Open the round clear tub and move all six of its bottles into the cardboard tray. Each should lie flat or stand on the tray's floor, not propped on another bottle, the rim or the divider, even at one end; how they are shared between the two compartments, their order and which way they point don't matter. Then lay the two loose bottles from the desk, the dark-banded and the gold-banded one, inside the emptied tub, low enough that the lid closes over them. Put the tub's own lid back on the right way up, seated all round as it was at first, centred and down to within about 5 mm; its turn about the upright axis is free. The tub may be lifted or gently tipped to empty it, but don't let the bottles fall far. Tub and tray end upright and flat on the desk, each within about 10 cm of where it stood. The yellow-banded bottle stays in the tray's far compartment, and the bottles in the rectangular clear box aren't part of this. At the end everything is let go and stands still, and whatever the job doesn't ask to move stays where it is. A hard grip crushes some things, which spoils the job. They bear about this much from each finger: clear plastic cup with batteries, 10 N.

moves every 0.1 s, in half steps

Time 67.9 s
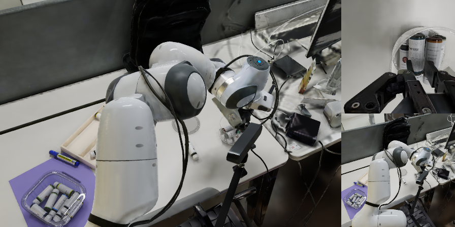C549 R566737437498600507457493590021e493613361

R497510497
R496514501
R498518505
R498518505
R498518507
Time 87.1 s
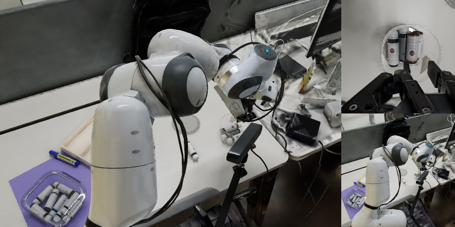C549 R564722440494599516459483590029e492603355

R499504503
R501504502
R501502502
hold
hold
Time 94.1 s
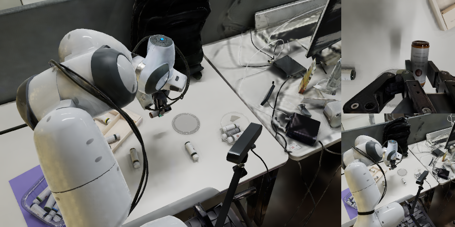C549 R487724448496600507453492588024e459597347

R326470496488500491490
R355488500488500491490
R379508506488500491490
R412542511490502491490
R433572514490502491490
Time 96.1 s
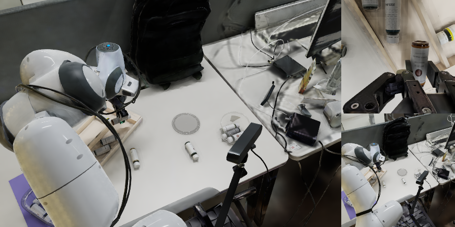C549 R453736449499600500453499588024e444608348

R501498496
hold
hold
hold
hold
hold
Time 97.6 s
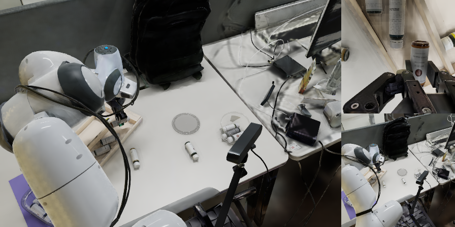C549 R452739447500600498452502588024e443609348

R495560504
R499550509
R498542513505504502490
R497534516505504502490
R494530517506504504490
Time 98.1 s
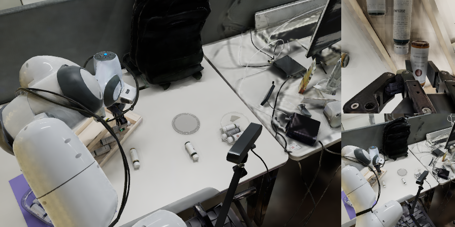C549 R452744445502600498452503588024e442612349

R494526517506502504490
R492526518506502504490
R494526517506502504490
R494526517506502504490
R495524515504502505514
R498518513501500504505
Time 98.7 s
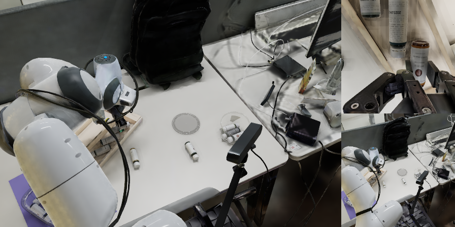C549 R451746446501600500454501589027e442613349

R500510513501498502505
R500502511
R499498504
R497496499
R498498494
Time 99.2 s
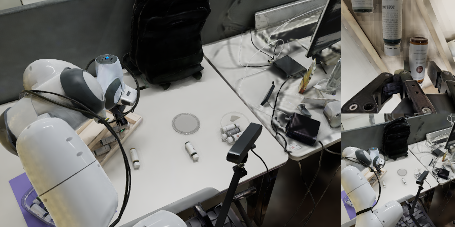C549 R451747448501600500453500588028e443615351

R497498492
R497498492
R500498494
R500496494
R500484494
R502470493
R503432490498500501492
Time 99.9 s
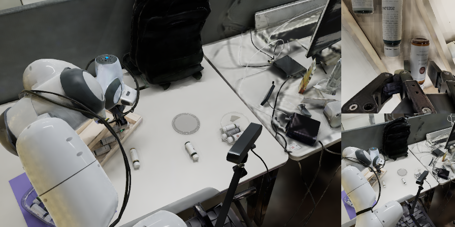C549 R451747448500600500453500588028e443614350

R503396486498500501492
R519370482500500500492
R535360472
R567390461
R590424454496500495500
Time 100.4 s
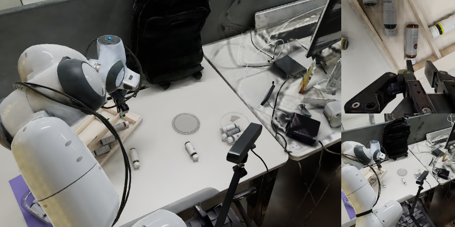C549 R455728450498600502453497588020e446604346

R626458454495502493500
R651480458497502491500
R682488461497502491500
R705488466499502492500
R723484470501502491500
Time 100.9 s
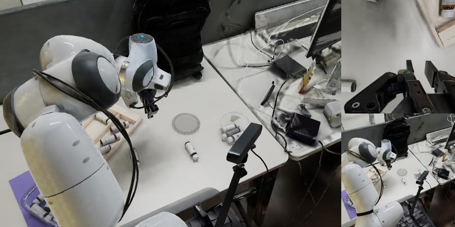C549 R486726446501600501455500589020e454600348

R730482471502502493500
R731480473502502493500
R729482474502502493500
R716484479504502492500
R706486486504500492500
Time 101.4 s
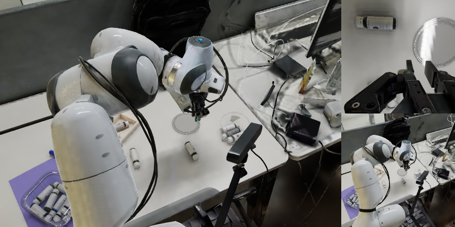C549 R530724441503600502457499590020e471600353

R681490495504500492500
R661496503501500491500
R628504506499500492500
R602510510498500494500
R570512511
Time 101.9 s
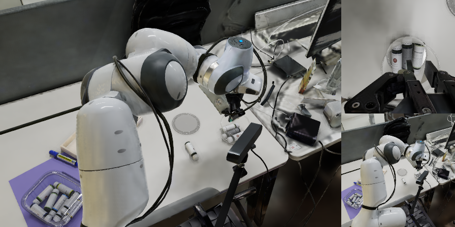C549 R558722439506600504458498591020e483603356

R549510512
R528508511
R512506510
R505504509
R503504508
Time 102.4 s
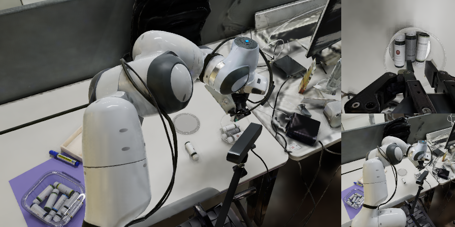C549 R562722440506600504458499591020e486605357

R506502504
R507502502
R506502498
R506500498
hold
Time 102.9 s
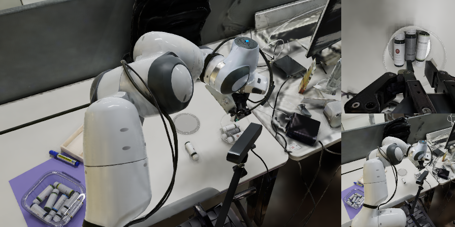C549 R563723440507600504457499590020e486607358

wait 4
R499512498
R502524499
R507558502499502498500
R513586506
R517600513501504497500
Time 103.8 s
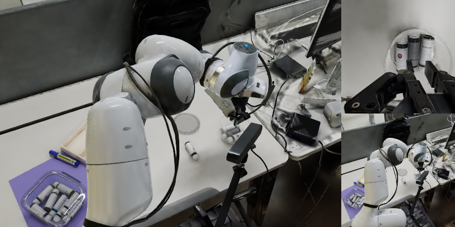C549 R563730439506600502457501590020e487610360

R521602516503506497500
R517580517506504498500
R513554519506504498500
R506528517506502498500
R502510516508502499500
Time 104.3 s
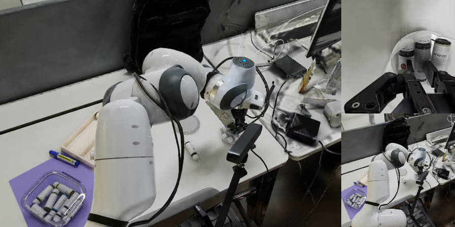C549 R565743439507600500458503591020e490619364

R500500517508502499500
R500498513506502500500
R500498511506502500500
R502500510506502500500
R501500508506502500500
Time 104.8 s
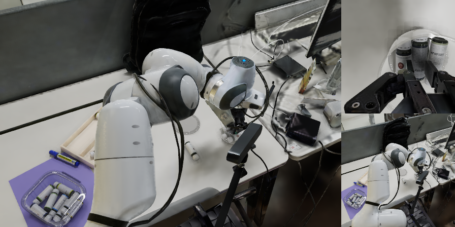C549 R565743441507600501459502591020e490619364

R500500506
hold
hold
hold
hold
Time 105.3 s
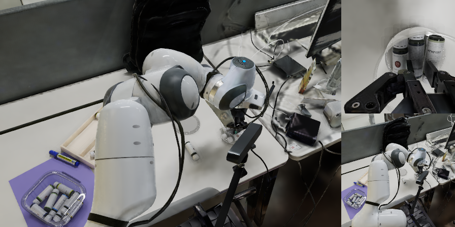C549 R566743442507600503460500591020e490619364

R499500496
R499500496
R499500496
R499500496
R499500496
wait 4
R498500501
R498502501
R500506500
R501510502
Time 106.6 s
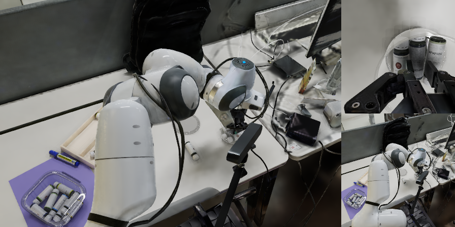C549 R565744441507600503459500591020e490619364

R503512501
R505512502
R504516501
R506520498500496500500
R504534494500488500500
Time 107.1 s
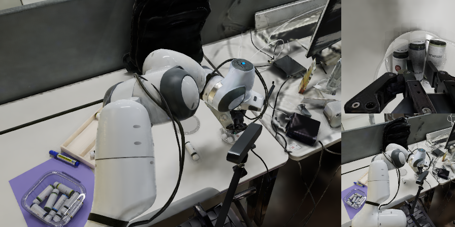C549 R565744441507600504459500591020e490620364

R501546491499482498500
R497558486499480498500
R495572481498478501500
R492574477496484501500
R490574474494490502500
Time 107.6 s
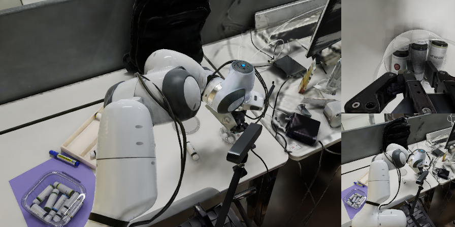C549 R565745442508599507448498585020e491619364

R492574471494512502500
R491574469494528502500
R493574469494546502500
R492574467492556503500
R492574467490542502500
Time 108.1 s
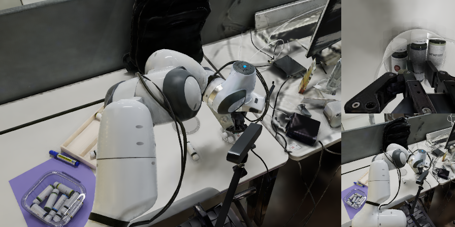C549 R566745442507599508463495593020e491619363

R488574468489526500500
R485574471487494500500
R481574473487472500500
R482574475487462500500
R484574474489462500500
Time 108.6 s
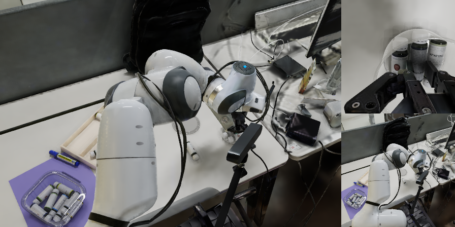C549 R566745442508599508456496590020e491619363

R483574472489482500500
R485574471490500502500
R485574469490512502500
R485574469491518503500
R485574469490518502500
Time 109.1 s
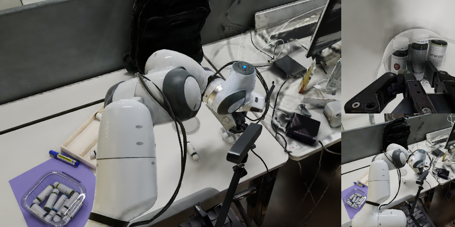C549 R566745442508599508454496589020e491619363

R485574469490514502500
R485574469488510502500
R485574469488510502500
R485574469488508502500
R485574469488508502500
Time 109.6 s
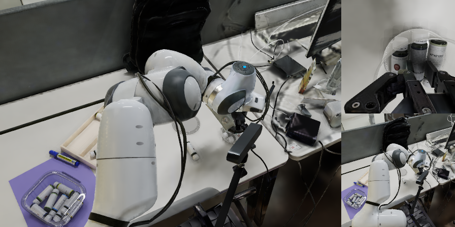C549 R566745442508599508456496590020e491619364

R485574469488508502492
R485574469488508502492
R485574469488508502492
R485574469488508502490
R485574469488508502490
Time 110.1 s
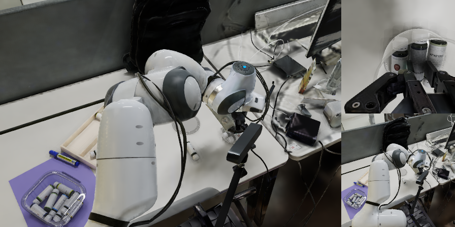C549 R566745442508599508456496590020e491619363

R485574469488508502490
R485574469488508502490
R485574469488506502490
R485574469488506502490
R485574469488506502490
R485574469488506502490
R485574469488506502490
R485574469488506502490
R485574469488506502490
R485574469488506502490
R485574469488506502490
R485574469488506502490
R485568471488506502490
R486562473488506502490
R488546479488506502490
R491530482488506502490
R493514488488506502490
R495498493488506502490
R495490493488506502490
R499482496489506500490
R503474497491504499490
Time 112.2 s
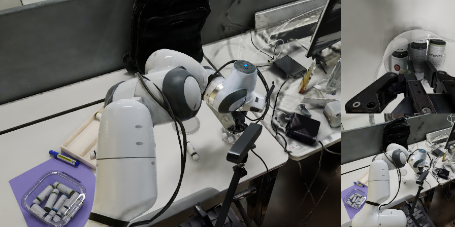C549 R566744442506600507458496591014e491619363

R507464495491504499494
R508460493491504499500
R500500500500500500500
R500500500
R497504499
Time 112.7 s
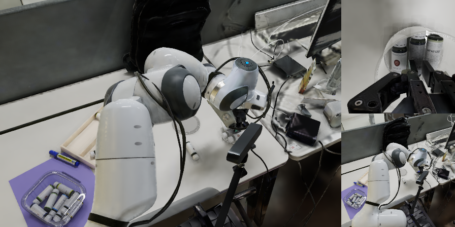C549 R566742442506600507458496591012e491618363

hold
hold
hold
R504500499498500501509
R501502497496500501509
R499504498494500500509
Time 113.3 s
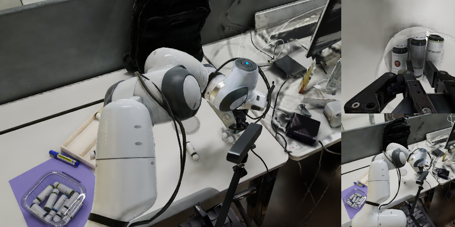C549 R566742442506600507458496591021e491618363

R497506497490500502500
R495508498490500502500
R497508499490500502500
R501506502491500499500
R504504505491500499500
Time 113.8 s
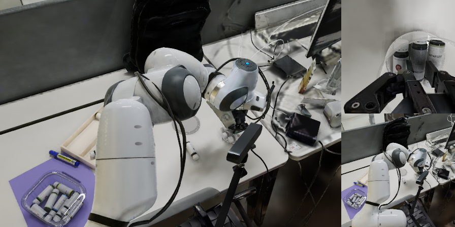C549 R565743441505600506458497591021e491618363

R504506505493500498500
R505508507493500498500
R507512506493502498500
R508518505493502498500
R510518505495502498500
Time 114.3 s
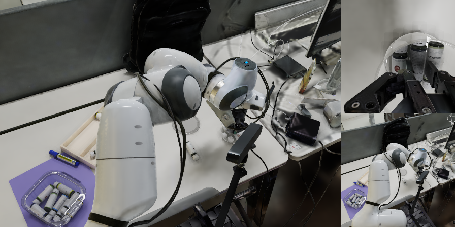C549 R565743441504600504457498590021e491619363

R510518505495502498500
R508514505
R507510506
R505516502495506498500
R504522499496510499500
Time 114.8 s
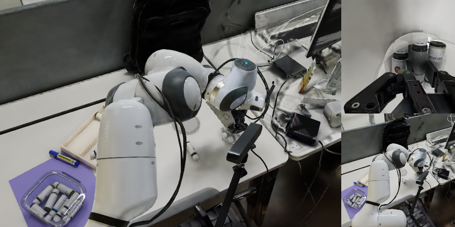C549 R565745442505600504457499590021e491620364

R500540489497516499500
R496558482497520499500
R491572476497524499500
R489584470496524499500
R489586470496518499500
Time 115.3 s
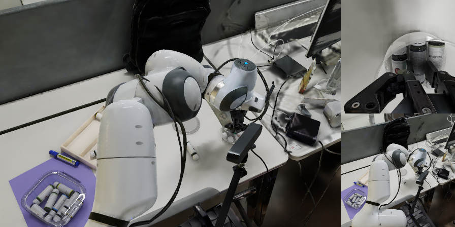C549 R565745442505600504467498594021e491620364

R488588468495510498500
R489588470495486498500
R487588471495466498500
R487588471495454498500
R486588469496450499500
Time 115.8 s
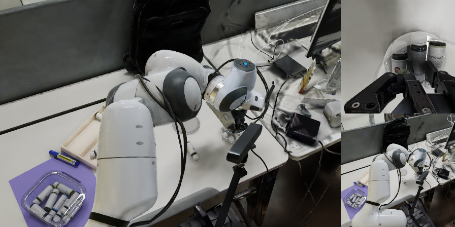C549 R565745443506600505454498589021e491620364

R485588465494470500500
R484588461494490500500
R484586457492522501500
R484586457492546501500
R484586457492552501500
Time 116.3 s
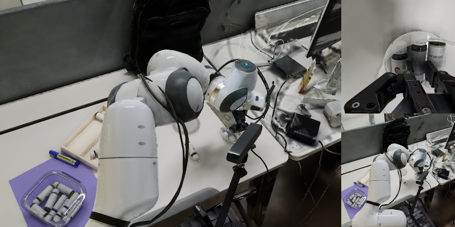C549 R566745443506600506458497591021e492620364

R482588457492548501500
R480588458490522502500
R479588459489498500500
R477588461489470500500
R477586461489448500500
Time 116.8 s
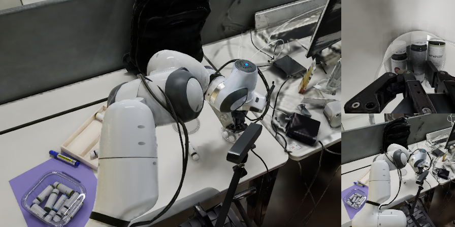C549 R566745443506600506461497592021e492620364

R477586461489450500500
R477588461490462502500
R476588458490494502500
R478588457491522503500
R477586455491536503500
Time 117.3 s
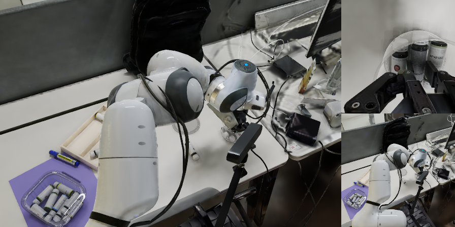C549 R566745443507600507452497588021e492620364

R477586455491544503500
R477588455491528503500
R475588456490510502500
R474588458488498502500
R474586458488492502500
R474586458488492502500
